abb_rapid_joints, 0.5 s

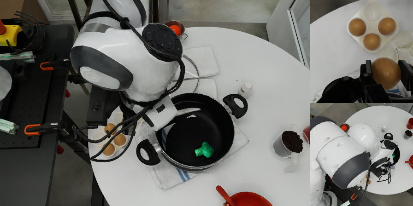R joints -4 28 -8 -140 4 151 -11, 373 -99 178, -31 4 -95, 9 100 1, 39. Camera 451 -351 765, 0 46 -89, 100 -6 -2
MoveAbsJ [-4.5,27.5,-8.3,-140.3,3.9,151.0,-10.7], vmax, fine, tool0;
g_MoveTo 38.8;

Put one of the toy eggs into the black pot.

MoveAbsJ [-5.3,31.2,-6.8,-131.0,6.1,150.4,-11.2], vmax, fine, tool0;
g_MoveTo 0.0;
